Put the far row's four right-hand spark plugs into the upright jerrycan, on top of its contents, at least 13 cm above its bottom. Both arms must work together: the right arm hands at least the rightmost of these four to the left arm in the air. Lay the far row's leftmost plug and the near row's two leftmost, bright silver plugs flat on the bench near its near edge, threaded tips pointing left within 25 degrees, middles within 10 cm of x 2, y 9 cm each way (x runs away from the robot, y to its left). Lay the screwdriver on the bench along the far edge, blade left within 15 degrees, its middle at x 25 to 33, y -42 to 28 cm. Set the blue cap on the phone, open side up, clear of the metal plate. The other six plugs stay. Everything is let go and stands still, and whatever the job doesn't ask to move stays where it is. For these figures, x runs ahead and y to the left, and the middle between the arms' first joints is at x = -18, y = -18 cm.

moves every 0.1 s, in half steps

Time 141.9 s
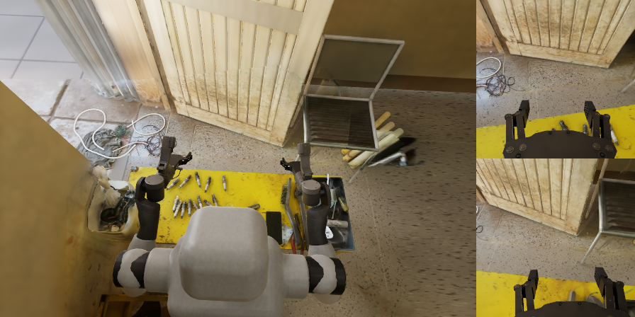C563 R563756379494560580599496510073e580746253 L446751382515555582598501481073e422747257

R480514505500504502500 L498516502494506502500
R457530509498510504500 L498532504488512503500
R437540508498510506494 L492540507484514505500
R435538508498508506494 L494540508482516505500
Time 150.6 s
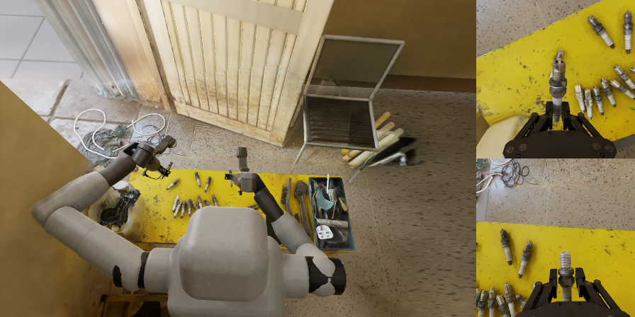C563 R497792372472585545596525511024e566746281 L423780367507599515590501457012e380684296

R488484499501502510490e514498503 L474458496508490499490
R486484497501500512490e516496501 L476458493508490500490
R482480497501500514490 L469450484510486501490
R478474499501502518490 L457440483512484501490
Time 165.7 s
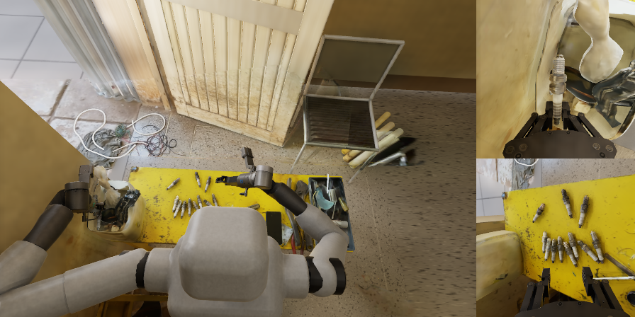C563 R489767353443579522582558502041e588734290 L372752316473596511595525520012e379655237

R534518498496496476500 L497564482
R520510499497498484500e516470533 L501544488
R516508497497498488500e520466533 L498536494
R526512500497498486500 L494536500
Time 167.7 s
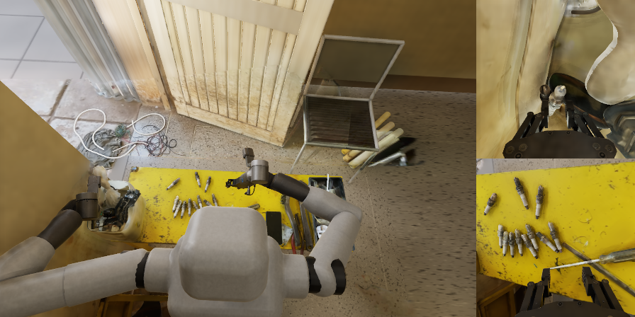C563 R500773351466593514594534502042e595718305 L370770314473596509595525520022e375660244

hold
hold
hold
hold
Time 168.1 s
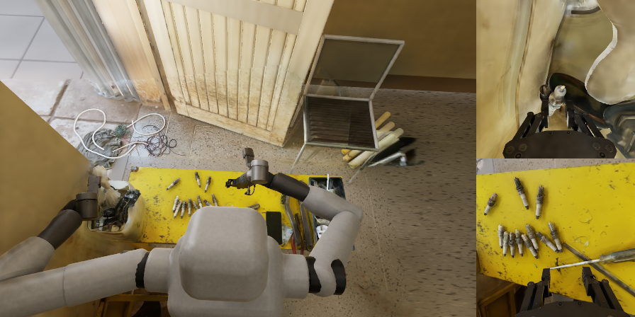C563 R500773351466593514594534502042e595717306 L370770314473596509595525520022e376660243

hold
R504506498498506498500 L508470500
R508510497496512496500 L514440501
R506510492498510496500 L512446505
R501510490498508498500 L515450515504500500500
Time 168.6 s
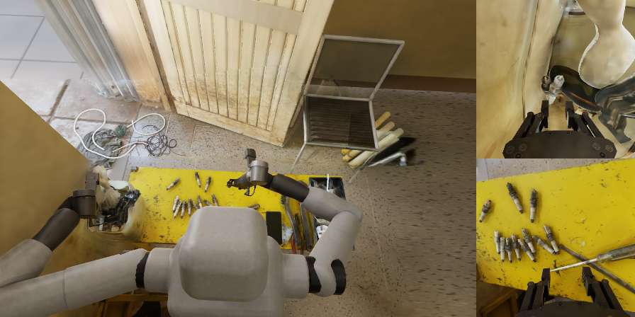C563 R502775351469594515595532495042e595717306 L373761314474596509595524520022e377657240

R503512490496510498500e502490506 L523442521506500496500
R504512492496510498500e503488508 L522436527508502497500
R508510495498512496500 L523450542510502495507
R508512493496516496500 L531462556514502493507
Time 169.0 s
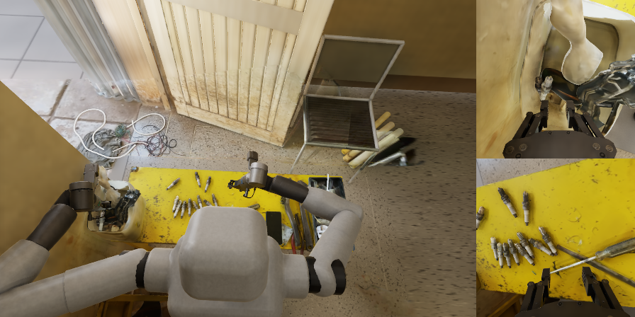C563 R504777350472595516594530485042e595716306 L378750320477596515596519521026e378657238

R507516490496516496500 L534474562515502491506
R505518488496516496500 L534482562515502491500
R507516488494516496500 L538488562515502491500
R507516488494516498500e498498504 L540494563513500491500
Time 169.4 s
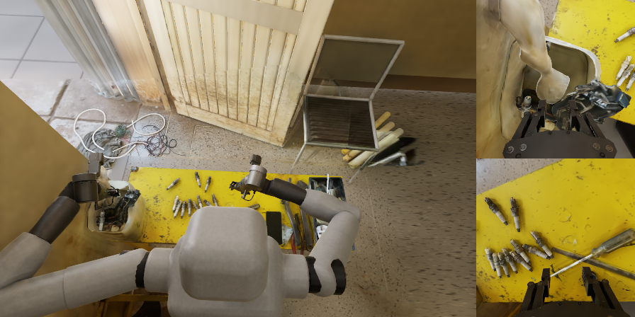C563 R505780348477596516592527473042e594718305 L386747332484596525597511521029e375661243

R507516490494516498500e500496504 L542500561513500491500
R510516493496516496500 L544504559511500491500
R510516493496518496500 L547510553509500491500
R507518488494516496500 L549516551508498493500
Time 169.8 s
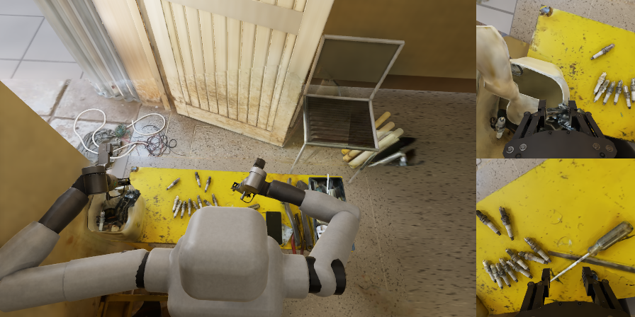C563 R508783347482597516589523460042e594718305 L395748344489594532597503522029e373667251

R507518488494516496500 L551524545506496492500
R507518490494516498500 L555528544506498492500
R509518491494516498500 L554532537504498494500
R509518489494518498500 L554536531502496494500
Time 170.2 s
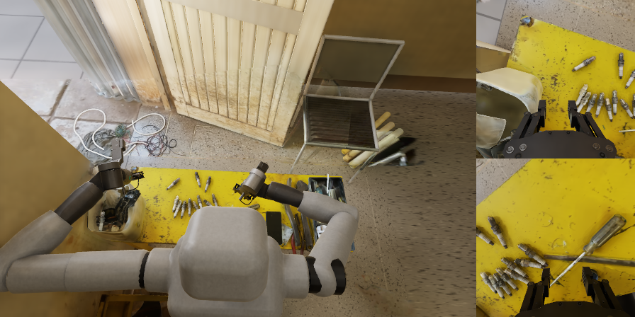C563 R510787346485598514583520449042e593719305 L405753352493593536597498525029e371674261

R509516491496518496500 L556540530500494494500
R508516493496516496500 L554542527498496496500
R506516492494516498500 L557544524498496496500
R508516493494516498500 L555546521
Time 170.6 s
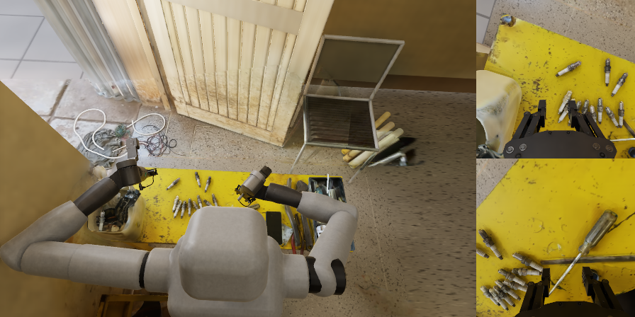C563 R512790345489599513576516438042e593719306 L416761358494593537596495528029e372684272

R509516491494516498500 L555548517498496498500
R509516489494516498500 L555550515496494498500
R507516490494518498500 L555550513496496498500
R507518488494518496500 L553552513496498498500
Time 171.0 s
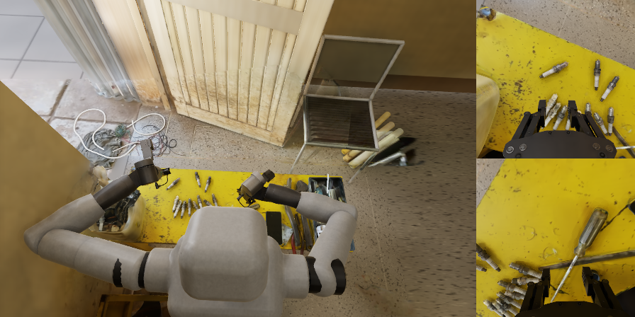C563 R514793343493599511568513428042e592719306 L427770362494593536595494531029e376693283

R509518489494516496500 L551554511496498498500
R508516493496516498500 L551554511494496500500
R508516493496518498500 L552554509494498500500
R507518488494518498500 L554554509494498500500
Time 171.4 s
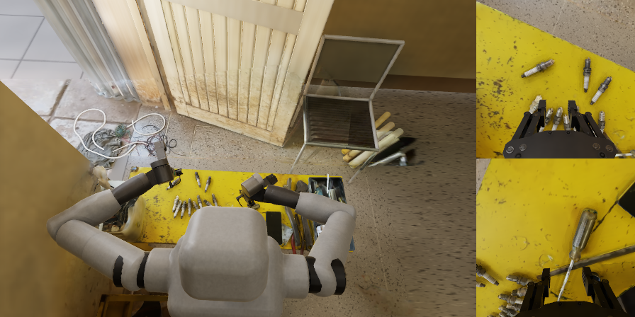C563 R516796342496600508558509419042e592720306 L437779365494594533594494533029e382702291

R507518488494516500500 L550556507494498500500
R509518489494516500500 L552556507494500500500
R509518491494518498500 L548558505494500502500
R510518493494518498500 L548558505494502502500
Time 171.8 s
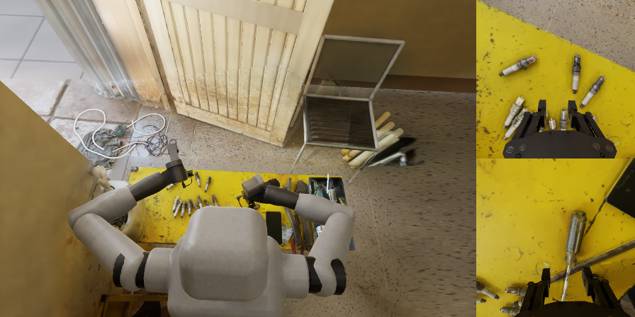C563 R519799341498600505548505412042e591722305 L447790368494595531594495534029e390710298

R502512492496510500500 L530536500
R502510494496508500500 L526532500496500502500
R502510494496510500500 L526536504496500502500
R504510492496510500500 L530538500494502502500e528508528
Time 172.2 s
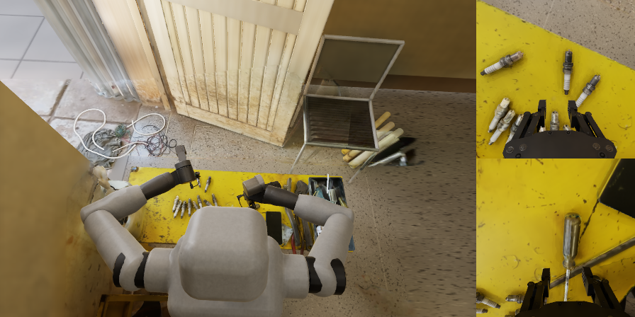C563 R520801340499600503542503409042e591723304 L452796368493596529594497533029e395714302

R500506494498506500500 L516522499e515496521
R500506496498506500500 L512514503
R500506496498506500500 L512518503
R500506494498506500500 L514520501498502502500
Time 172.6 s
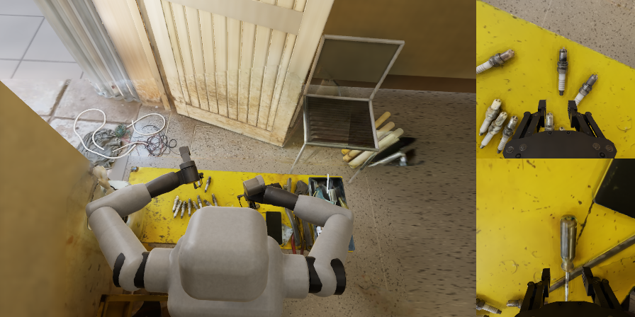C563 R521802339500600502537502407042e590723304 L456800369493596527595498532029e398714305

R498504496 L512518499
R498504496498502500500 L510514499
R498504496498504500500 L508514499e511492517
R498504496 L510516499498502502500e511492519
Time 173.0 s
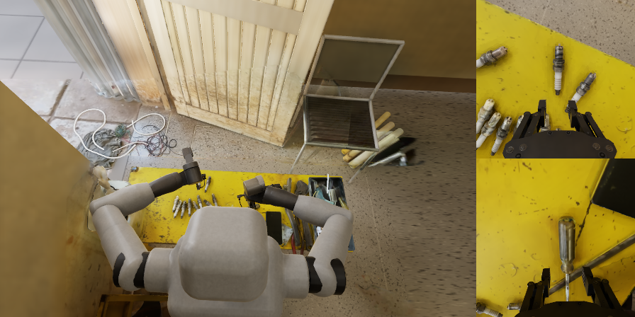C563 R521803339500600501535501406042e590724303 L458803369493596526595498532029e400715307

R498504494498504500500 L508512502
R498504496 L506506502
R496502496
R496500496
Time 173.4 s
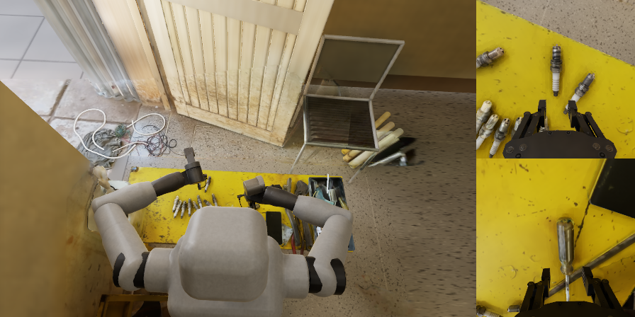C563 R521804339501600501533501406042e590724303 L459804369492596526595499531029e402715308

R496500496
R496500496
hold
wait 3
R496522498498498502500 L498522502498500500500
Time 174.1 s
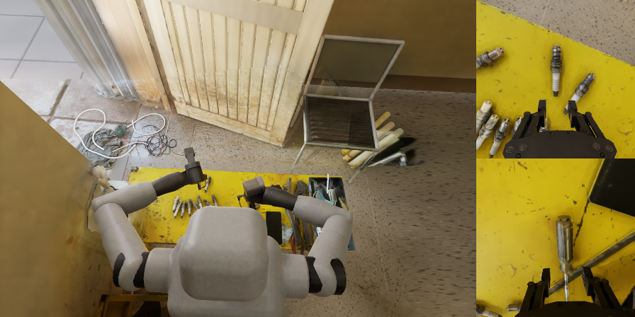C563 R521804338500600500534500406042e589725303 L459804369492596526595499531029e402715308

R492542494 L498544506
R497558492 L494558506
R498560494e480542465 L494560506
R502554496e480542461 L494552508
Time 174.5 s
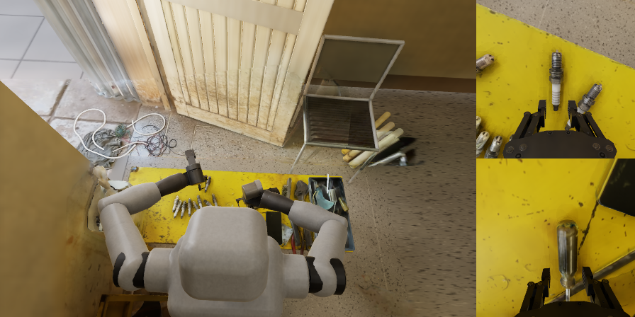C563 R520814338500600500535500406042e586730299 L458814372492596526595499531029e406718309

R500546494 L496544506
R502528500500500500491 L496530504498500500488
R502516500500500500491 L498518500498500500488
R500508500500500500461e495512486 L498508500500498500474
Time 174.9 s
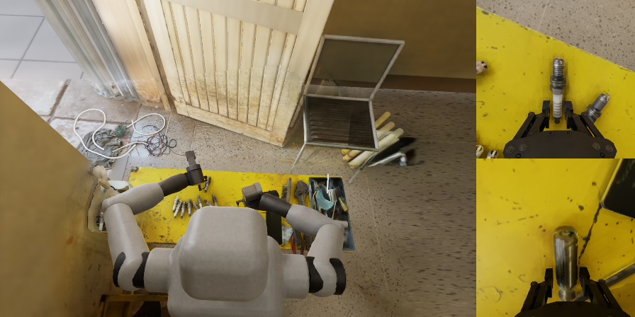C563 R520819337500600500534500406034e584733296 L457819373492596525595499531020e408719310

R500506500500500500466e495512484 L500506496500500500480
R500504500500500502474 L500504498500500500489
R502504498500498500474 L500506496498500500489
R502472498500500500474 L500470496498500500489
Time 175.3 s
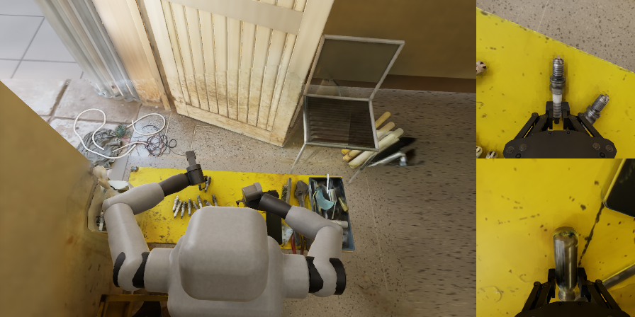C563 R520819337499600499534500406027e584734295 L457819372492597525595500531011e408719310

R504440498 L498434496
R500412508 L500406506502508498490
R499402510 L500400506502516498490
R503438512 L498438504502512500490
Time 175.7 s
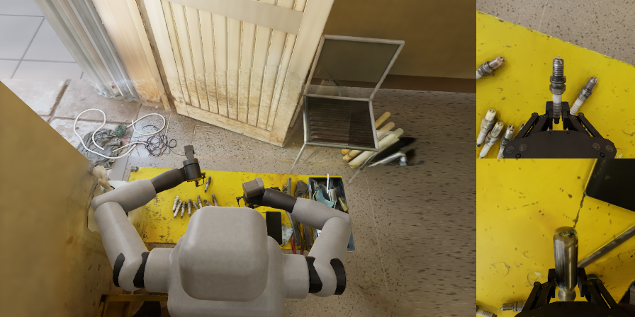C563 R519804337499600499534499406027e589726302 L457803372494597524597500525011e402713309

R505476512 L500476506
hold
hold
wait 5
R500500506506500500490 L478478495500506504490
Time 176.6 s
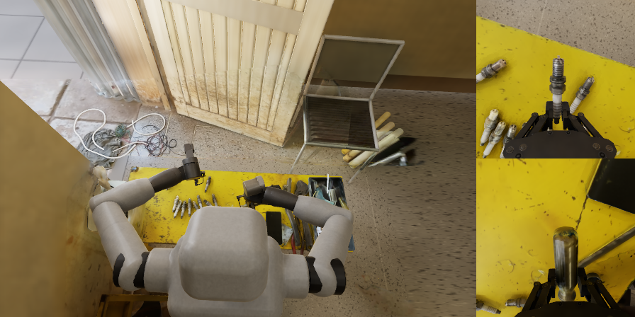C563 R520802338499600501534501406027e590724303 L456801372494597525597500523011e400712309

R501502512514502501490 L459458489500514508490
R501502508510502501490 L466466496502510506490
R500504502506500500490e499518480 L468466494502508506490
R500502508510502501490e499520478 L457456487500512508490
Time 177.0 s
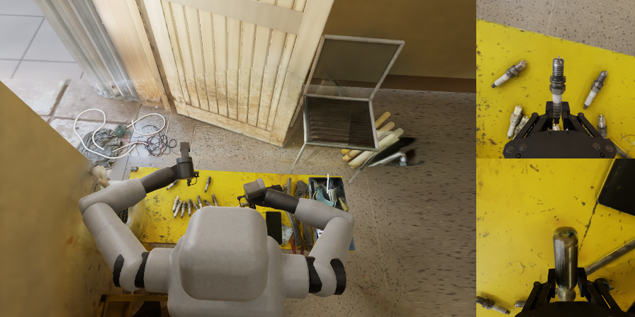C563 R521802341499600509533509406027e591725301 L449794370490596525599506515011e395707306

R496504504510502503490 L447446489501514510490
L468466496502508506490
R502502506506502500490 L470466494502508504490
R501502510510502501490 L459456487502510506490e467458480
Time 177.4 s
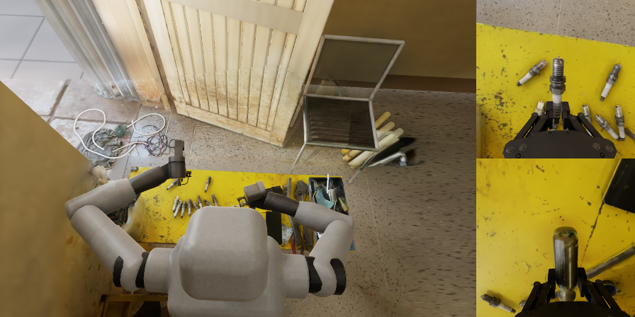C563 R520803342498599514532513406027e592727299 L442787368488596526599510509011e389703303

R503504510510502501490 L447446487501510508490e462452474
R502504504 L468466494502508506490
R502504506506502500490 L468468492502506504490
R501504512510502501490e499514484 L459458485502508504490
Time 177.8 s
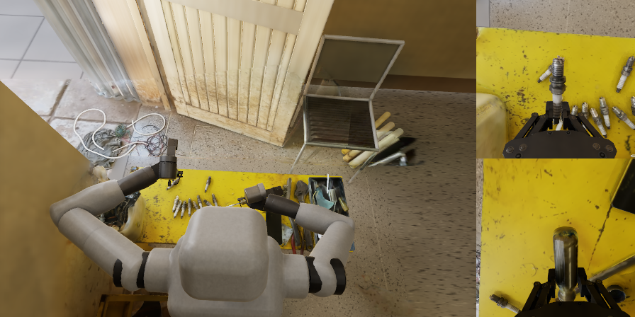C563 R521803344498598521530520407027e592727297 L433778365485595528599515502011e383695298

R503504514510504501490e499516482 L447448485504508506490
R500504506 L468464492504504504490
R501504510506502500490 L470466492502504502490
R501504516508502500490 L459456485502506502490
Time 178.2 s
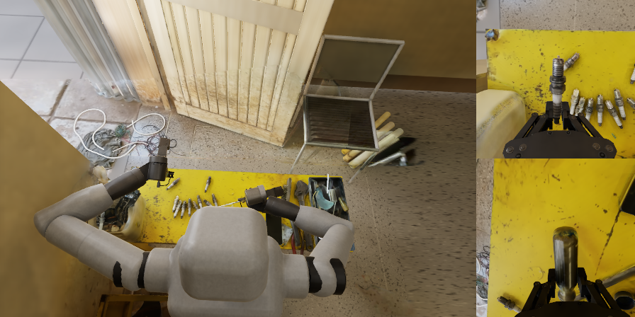C563 R521803347498597526529525408027e592729295 L424771362483594530598518498011e378690291

R503504518510504501490 L447446485504504504490
R503504510506502500490 L468466492
R503506510504502498490 L471468490502502502490
R505506516504504498490 L461460482e483468453
